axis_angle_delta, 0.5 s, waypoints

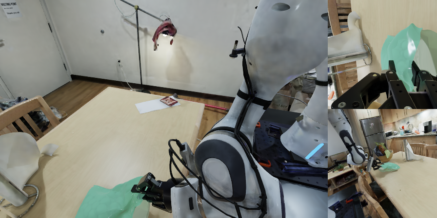R 520 330 130, 85 -8 -53, -52 5 -85, 26. Camera 384 535 596, 23 -78 -59, -96 -28 0

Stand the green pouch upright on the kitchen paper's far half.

position: 6.1 -3.5 12.6; rotation: -0.35 0.93 -0.05 7.4; gripper: 0.0
